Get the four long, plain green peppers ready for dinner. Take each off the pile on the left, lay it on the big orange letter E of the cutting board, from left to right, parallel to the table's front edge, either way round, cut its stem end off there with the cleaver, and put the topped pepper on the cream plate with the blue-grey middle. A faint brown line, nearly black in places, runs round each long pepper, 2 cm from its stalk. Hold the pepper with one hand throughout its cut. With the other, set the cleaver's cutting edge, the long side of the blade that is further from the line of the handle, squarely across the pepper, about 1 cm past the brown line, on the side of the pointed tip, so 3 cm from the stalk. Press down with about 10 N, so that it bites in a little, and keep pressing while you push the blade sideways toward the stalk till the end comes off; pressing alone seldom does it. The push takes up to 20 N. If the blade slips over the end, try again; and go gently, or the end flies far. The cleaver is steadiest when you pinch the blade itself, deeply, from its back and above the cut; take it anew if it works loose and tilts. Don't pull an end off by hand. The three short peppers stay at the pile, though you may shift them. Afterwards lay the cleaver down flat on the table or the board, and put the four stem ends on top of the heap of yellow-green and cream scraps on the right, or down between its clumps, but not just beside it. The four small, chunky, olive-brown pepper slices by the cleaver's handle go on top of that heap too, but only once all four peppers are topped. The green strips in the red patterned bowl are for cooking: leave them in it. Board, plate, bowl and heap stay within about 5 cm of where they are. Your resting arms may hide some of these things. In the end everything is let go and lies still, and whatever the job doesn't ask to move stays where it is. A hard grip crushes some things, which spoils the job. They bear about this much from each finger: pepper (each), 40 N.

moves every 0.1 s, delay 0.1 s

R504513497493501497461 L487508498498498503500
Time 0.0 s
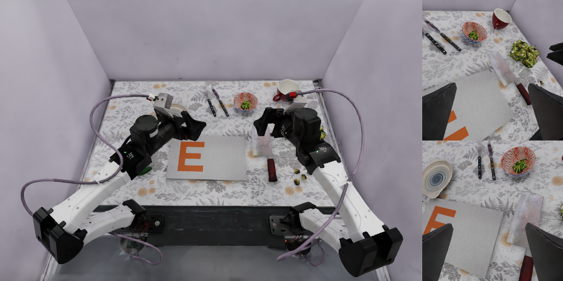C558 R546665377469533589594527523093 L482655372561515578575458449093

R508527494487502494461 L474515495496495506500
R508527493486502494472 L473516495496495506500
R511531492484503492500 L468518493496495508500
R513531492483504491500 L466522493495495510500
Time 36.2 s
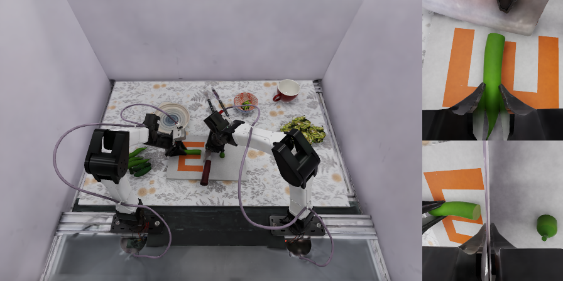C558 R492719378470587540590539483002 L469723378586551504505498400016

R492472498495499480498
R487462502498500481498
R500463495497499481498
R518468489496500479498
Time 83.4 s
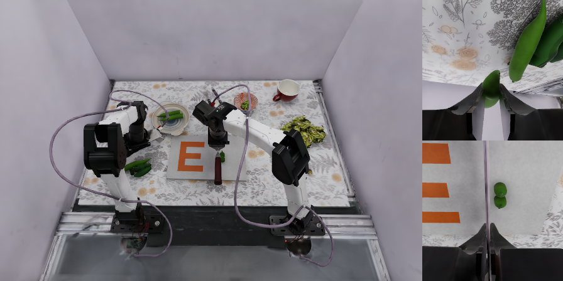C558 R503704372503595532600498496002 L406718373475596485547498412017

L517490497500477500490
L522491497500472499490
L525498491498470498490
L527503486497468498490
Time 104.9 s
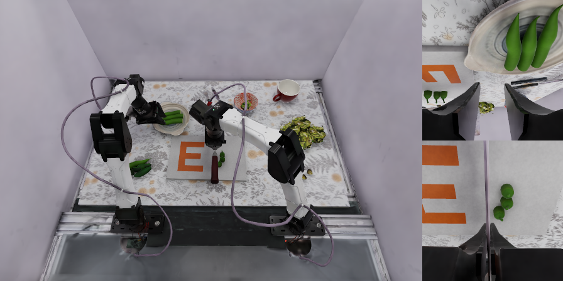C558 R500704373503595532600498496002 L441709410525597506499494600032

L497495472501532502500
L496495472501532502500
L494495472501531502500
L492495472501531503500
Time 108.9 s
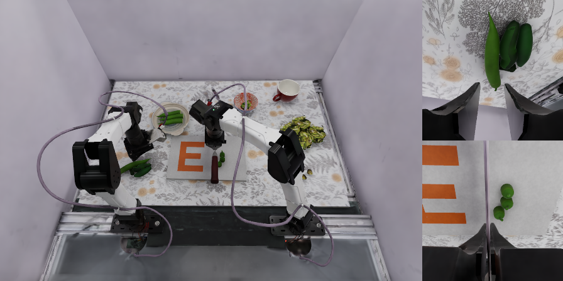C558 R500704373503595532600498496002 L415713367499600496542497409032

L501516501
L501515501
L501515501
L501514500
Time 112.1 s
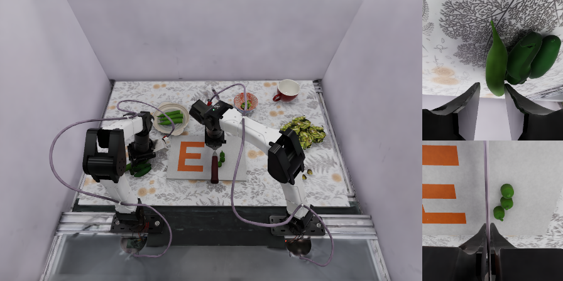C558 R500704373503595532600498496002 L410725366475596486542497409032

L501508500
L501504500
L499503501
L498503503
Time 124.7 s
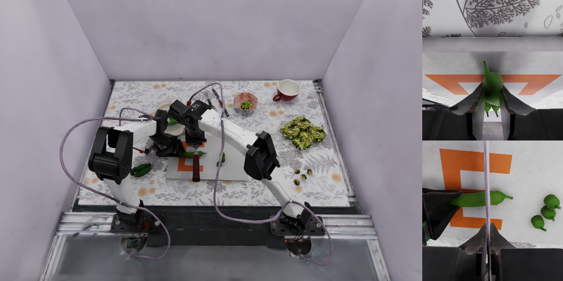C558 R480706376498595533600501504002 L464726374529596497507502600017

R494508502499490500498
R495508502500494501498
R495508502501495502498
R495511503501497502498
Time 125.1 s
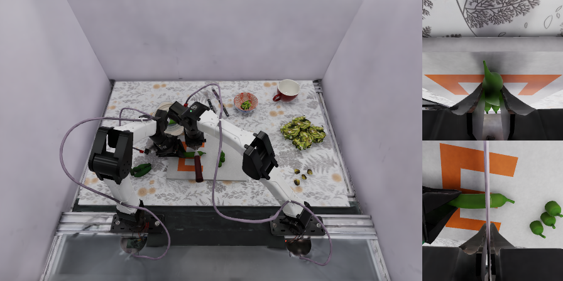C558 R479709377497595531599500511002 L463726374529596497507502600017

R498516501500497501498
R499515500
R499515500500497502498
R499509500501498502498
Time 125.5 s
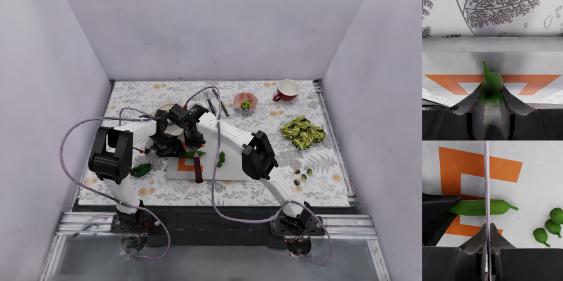C558 R479713377497595531599500512002 L463726374529596497507502600017

R499508500
R504508501
R508507502500498500498
R513507502500498499498
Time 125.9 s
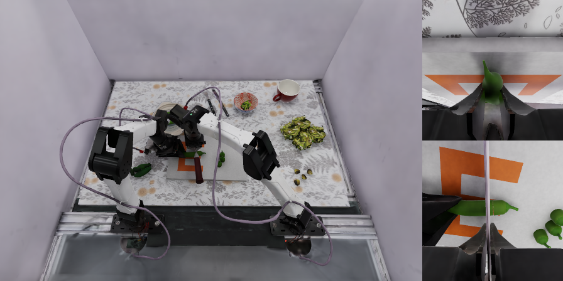C558 R479713377495595532599501512002 L463726374529596497507502600017

R516507501500498497498
R520507502499498496498
R524507503499498495498
R529506504499498493498
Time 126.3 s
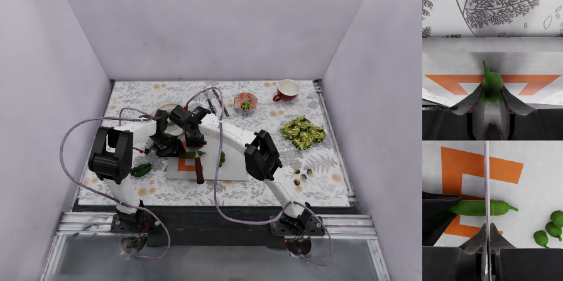C558 R479713377493594533599502513002 L463726374529596497507502600017

R533506505499499492498
R536505505499500490498
R537502505500500490498
R538505505500500489498
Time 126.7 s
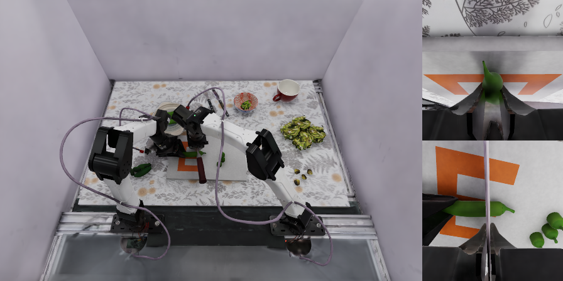C558 R481714377493594533599502514002 L464726374529596497507501600017

R538508506500500488498
R539511506500500488498
R541514506500500487498
R541513506500501487498
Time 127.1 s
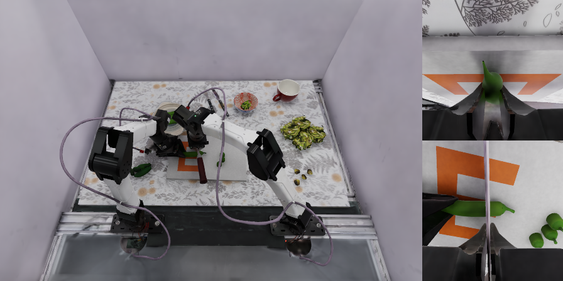C558 R481714377492594534599503515002 L464726374529596497507501600016

R540513506499501486498
R532514505498501491498
R524515503497501497498
R516515502496501502498
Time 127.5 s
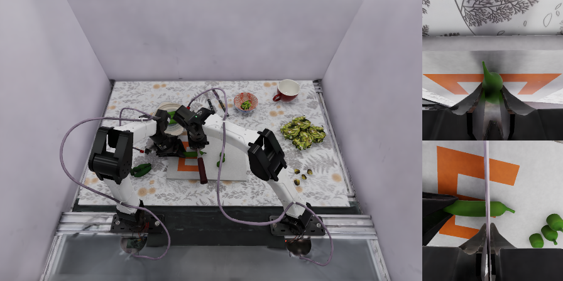C558 R481714377491594534599504516002 L464726374529596497507501600016

R509516499495501506498
R512517500495501507498
R515513500495500510498
R518504502496500512498
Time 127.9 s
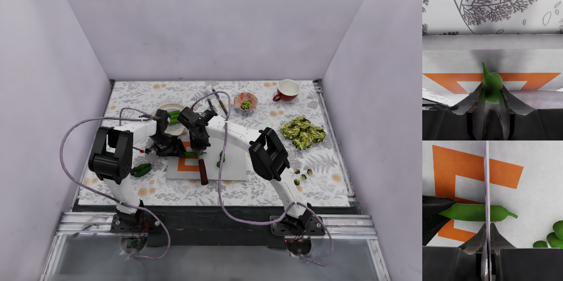C558 R481718377484594531598512515002 L464726375529596497507501600016

R521504503496500513498
R522505503496500512498
R524506503497499512498
R525507503497499511498
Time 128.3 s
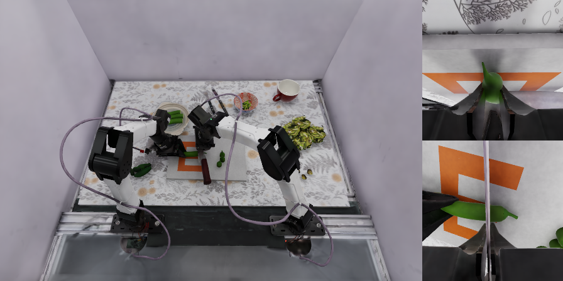C558 R482718377469591529595528513002 L464726375530595497507501600016

R527508503497499511498
R525508503498500506498
R523508502
R522509502499501497498
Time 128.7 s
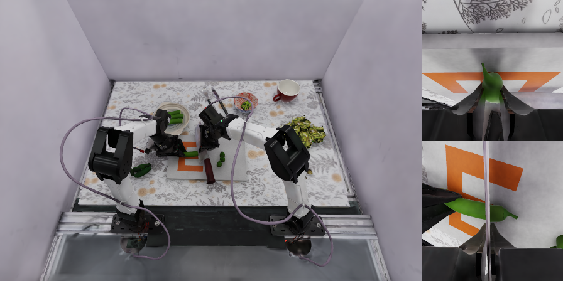C558 R484718378456586526590542513002 L464725375530595497507501600016

R522509502500501496498
R522509502500501495498
R522509502500501495498
R515498500501501488498
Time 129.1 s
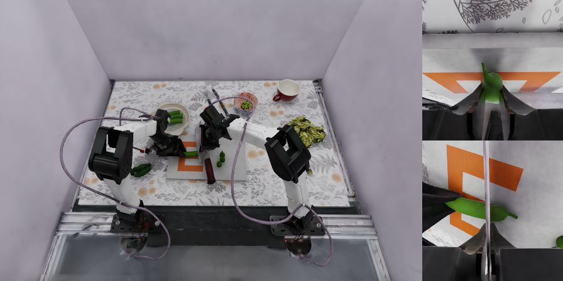C558 R484718378455585526589543514002 L464725375530595497507501600016

R508487499502501481498
R496471497503500479498 L502499498
R484461496504499481498 L503499498
R487461493504497484498 L503499498
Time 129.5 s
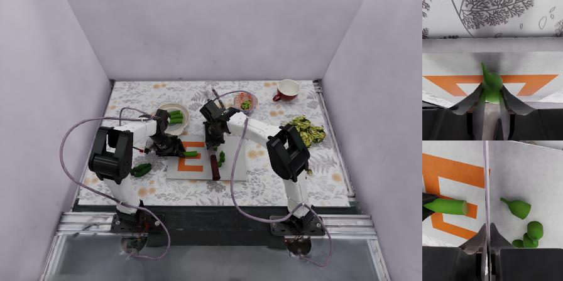C558 R491714381473592529596525510002 L463726375527596498507501600016

R500467490502497483498 L503499498
R506482490500498487498 L503499498
R502493491499499491498 L502499499
R494500492499499497498 L502499499
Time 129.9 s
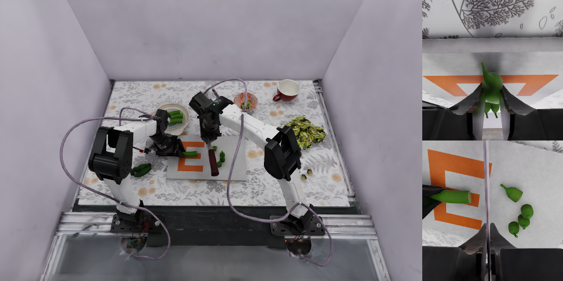C558 R493704380487594531599510513002 L463726375527596498507501600016

R487499495 L502499499
R481497498501498503498 L502499499
R480496499502498504498 L502499499
R482496501502498504498 L502499499
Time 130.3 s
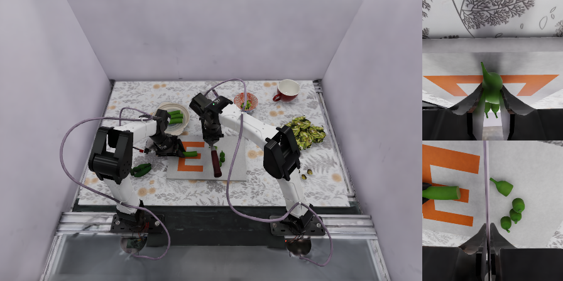C558 R495705379491595529599506512002 L463726375528596497507501600016

R486497498502499503498
R488497498501499503498
R492498500501500503498
R495498502
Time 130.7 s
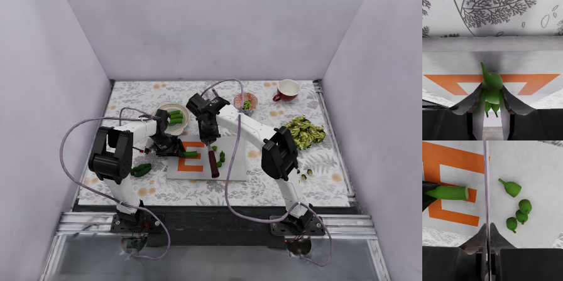C558 R492704378489595530599507515002 L463726375528596497507501600016

R498499503
hold
hold
hold
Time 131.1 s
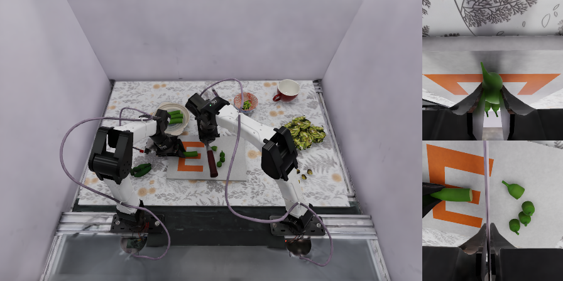C558 R491704379488594531599508514002 L464726375528596497507501600016

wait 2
R515501501500501499498 L498490500501498500490
R530501503500503498498 L495479500501496500490
R535502503500503498498 L495476500502495500490
R545495505501504498498 L492470503503494500490
R547486508503504499498 L491468507503493500490
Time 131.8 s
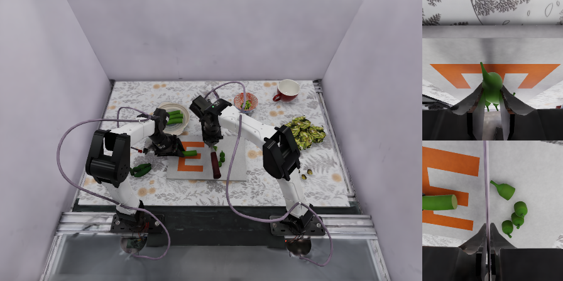C558 R496708379492596528599505510002 L463722373529596498504501600016

R539483506504502500498 L491471509502493500490
R542486505504502499498 L488473520503492501490
R545491505503502498498 L485476527503491501490
R542495502502501497498 L485481528503492501490
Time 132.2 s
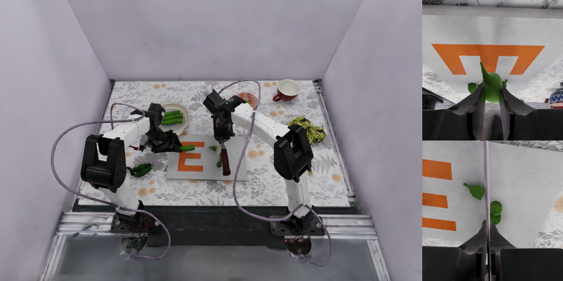C558 R507706381493595530600506505002 L461713376530596502498498600016

R545494504502502497498 L483489534502493501490
R545494504503502497498 L482499538500494502490
R542494503503501497498 L483504537499494502490
R545494503503501496498 L482504541501494502490
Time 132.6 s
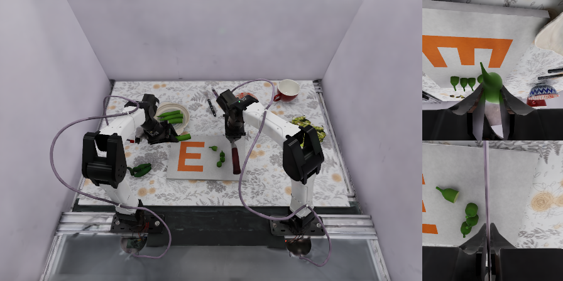C558 R519706382496595530600504501002 L457709386530595507490496599016

R546494503503502496498 L481502542502494502490
R543496502503501496498 L483501541503495502490
R544500501502502495498 L481503543502495502490
R543504502502502495498 L480504543502494502490
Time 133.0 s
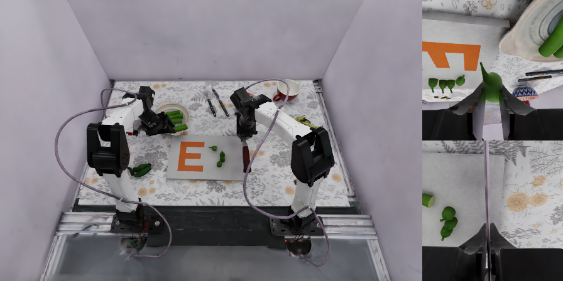C558 R531706384499595531600503496002 L453709397529595510485495599016

R537505501502501495498 L482504538502495503490
R530509500502500496498 L484505530501496503490
R522511499503499497498 L487506522500498503490
R515514498503498497498 L488506521
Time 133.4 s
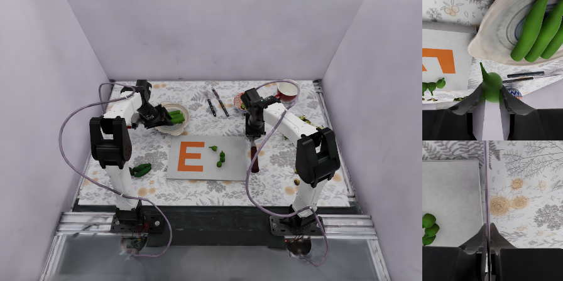C558 R539709385501595531600501493002 L449709407529595513481493598016

R512516498503498497498 L486508520
R510516500503498498498 L486509519
R509518500503499498498 L486510519
R509519500502499498498 L488514516
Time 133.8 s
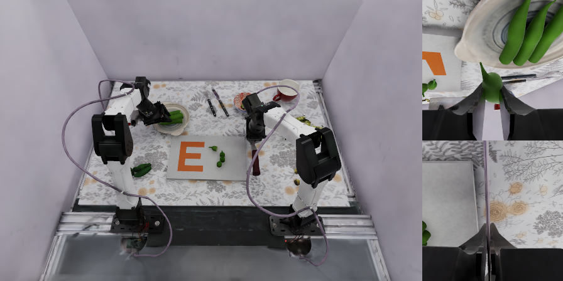C558 R540715384501595532600501494002 L447710412528595513479494597016

R509521499501499497498 L490518513
R509516499501499497498 L492516508
R509512499500500497498 L493517507501502502490
R510510497499500496498 L494518507502502502490
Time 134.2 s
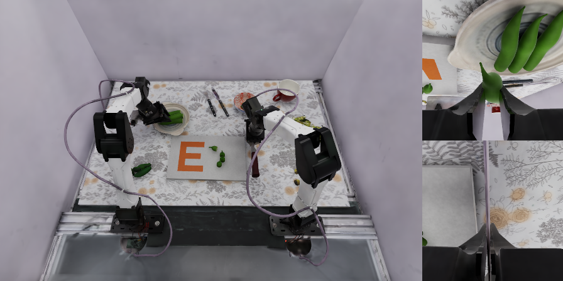C558 R540718385500594534600502495002 L446713414528595511478495597016

R510509496499500496498 L494521507502502502490
R511509496498500496498 L494521505
R511509495498500496498 L494522503
R510508495498500496498 L494522503
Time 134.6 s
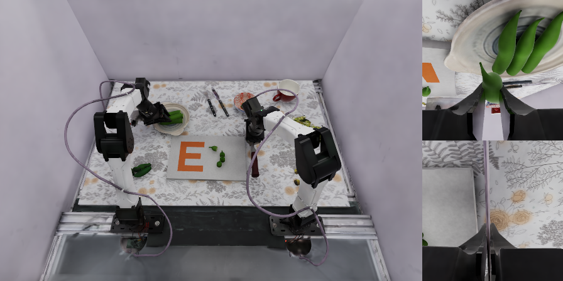C558 R540719385500594535600502495002 L446714415528595512478494597016

R508506496499500497498 L494522503
R505503498 L495523503
R502501500 L495521503
L495519503
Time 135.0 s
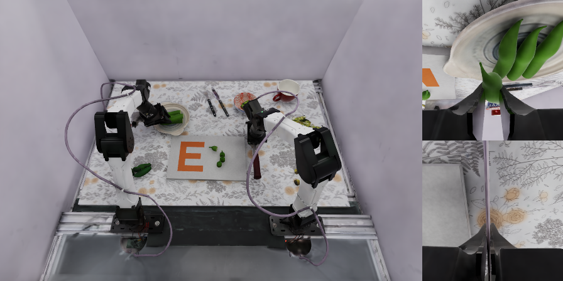C558 R542721384503594533600499495002 L446717415528595512478494597016

L495516503
L495515503
L495514502
L495514502
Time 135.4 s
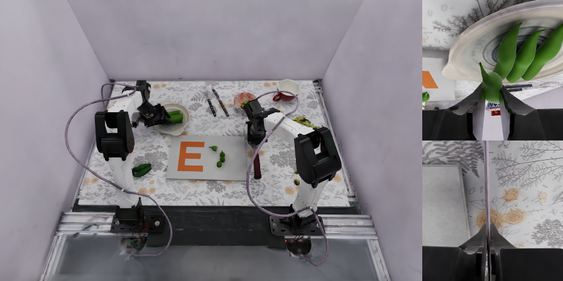C558 R543721384503594533600499495002 L446718416528595513478493597016

L495513501
L496509500500501502517
L497503501500501501517
L499499501501500501516
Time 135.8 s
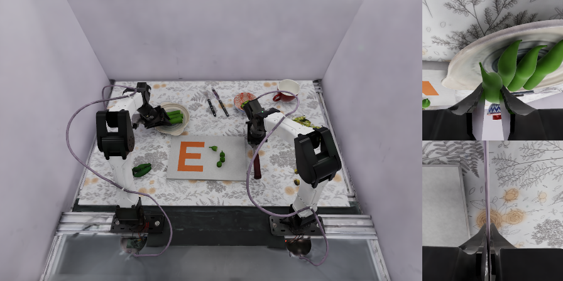C558 R543721384503594533600499495002 L445721416527595512480494598024

L499498501
L499498501
hold
hold
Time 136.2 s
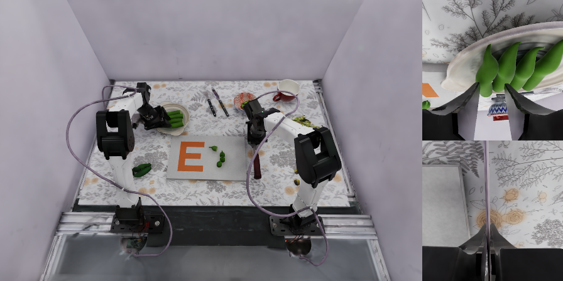C558 R543721384503594533600499495002 L445722416527596512480493598032

hold
L500498500
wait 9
R500500500500500500528 L500487498
R500500500500500500528 L501475496
R500500500500499500524 L500464494
L499454493
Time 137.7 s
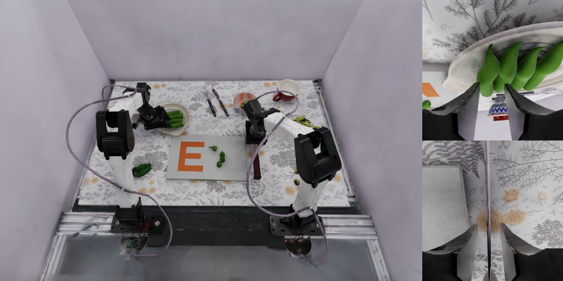C558 R543721384503594534600499495029 L445721415527596511480494598032

L496451488502500500540
L492456479502500500540
R505501497501500507500 L488466468501500500540
R511503495503500514500 L486477461500501500522
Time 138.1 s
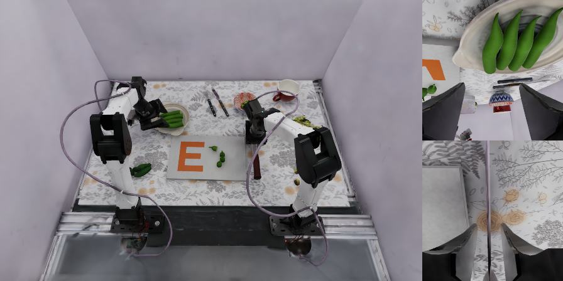C558 R543721384503594534600499495029 L443709412527595514479492597073

R515505491504500520500 L486487455498502500517
R515505489505499524500 L487490456498503500507
R510505491506498525500 L488491457499503499500
R507507493507497526500 L488489458500504499500
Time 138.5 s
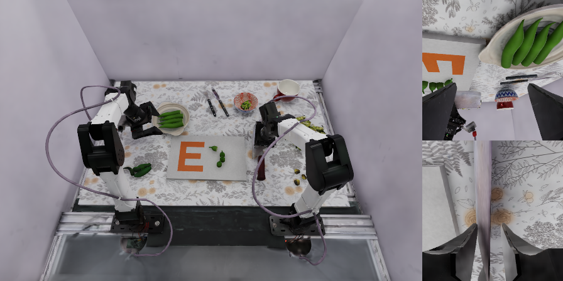C558 R550722382490592538598515490030 L437704400526596513477493597092

R502505496508496527500 L488488458500504499500
R502503498509496527500 L489488458500504499500
R502500499509496525500 L495492470499504498500
R500497500510495524500 L501496481499504498500
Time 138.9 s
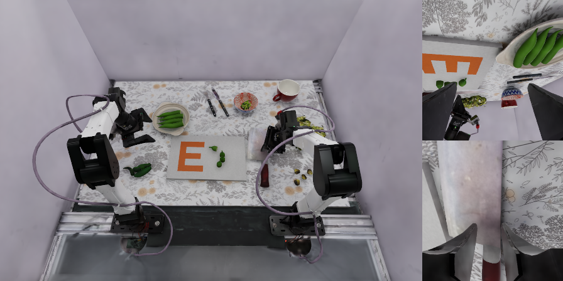C558 R557725380473586544592536487031 L431700388525596515476491597093

R501498498508495519500 L505499492499504498500
R501499495507495514500 L506502495499504498500
R502500494505495511500 L506501495499504498500
R503501493504495509500 L506501496499504498500
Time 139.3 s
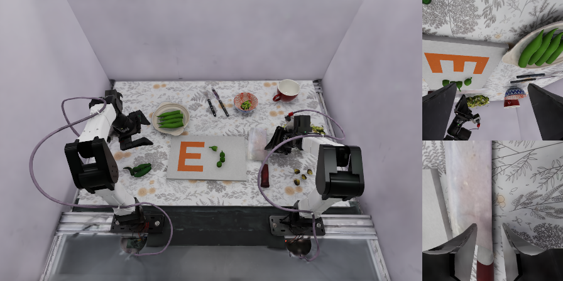C558 R560724382461577551586550489031 L430699385525596514477492597093

R506501492503495507500 L505501497499503498500
R507501491502495506500 L504501498
R507500490500495504500 L503501499
R506498489498495503500 L502501499
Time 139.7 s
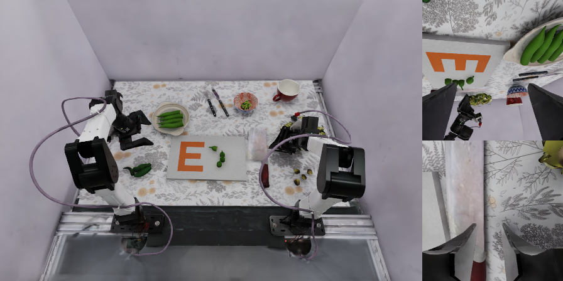C558 R565723382459573555584554491031 L431699385527595514479491597093

R502490488496494500500 L501501499
R498482490495494499500
R496476493496494498500
R495483492497495498500
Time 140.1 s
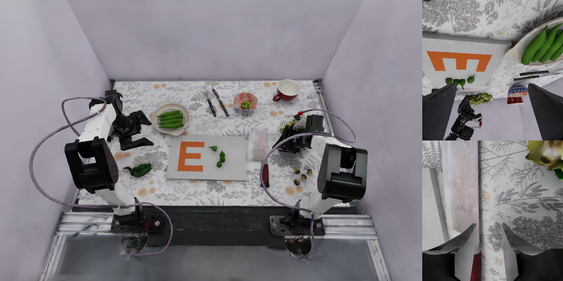C558 R568720382459575552585552492031 L431699385527595514480492598093

R495489489495496498500
R495494488494496498500
R495493490494496498500
R495491493496496498500
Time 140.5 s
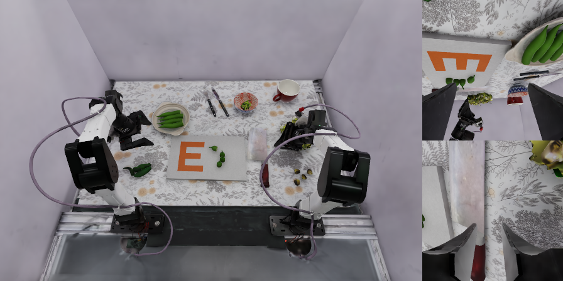C558 R569716381460577550586550492031 L431699385527595513480492598093

R494491492496496498500
R493491492496496498500
R493491493497496498500
R493494493497497498500
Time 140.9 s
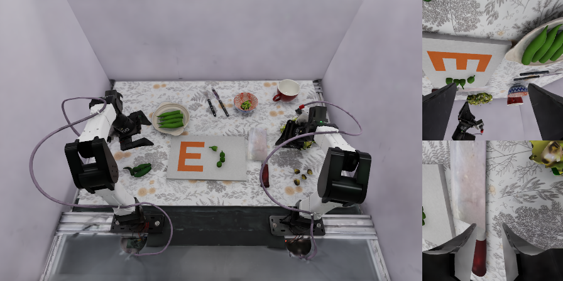C558 R569713381462579548588547492031 L431699385527595513480492598093

R493497493498497499500
R493499493498497500500
R493499495498497500500
R493499495498497501500
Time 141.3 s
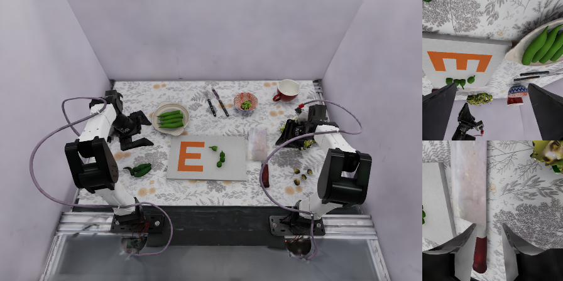C558 R569712380463580547589546492031 L431699385527595513480492598093

R493499496499497501500
R494499496
R496500497
R497499498
